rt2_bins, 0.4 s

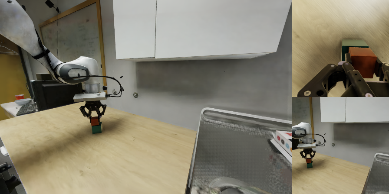R 527 -64 79, -1 0 -100, -72 70 0, 39. Camera 197 -596 365, 84 48 -24, 50 -87 2

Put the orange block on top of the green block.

0 128 128 128 128 128 128 254
